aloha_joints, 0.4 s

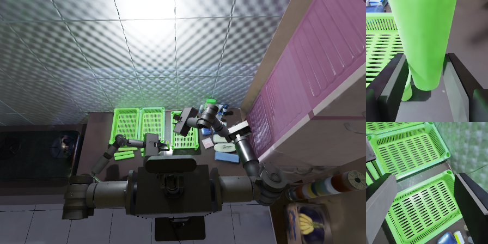R joints 162 -96 -120 -106 44 120 0, 416 -14 397, 50 43 -75, 84 -47 28, 40. L joints -94 -75 127 -108 120 -63 -124, 339 55 152, 2 -86 -51, -100 -1 -2, 23. Camera -132 -33 1419, 46 -2 -89, -4 -100 0
[-1.644, -1.316, 2.211, -1.885, 2.087, -1.104, -2.159, 0.29, 2.830, -1.672, -2.090, -1.857, 0.760, 2.099, 0.002, 0.50]

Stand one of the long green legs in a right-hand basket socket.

[-1.644, -1.316, 2.211, -1.885, 2.087, -1.104, -2.159, 0.27, 2.663, -1.724, -2.109, -1.627, 0.910, 2.097, -0.334, 0.50]
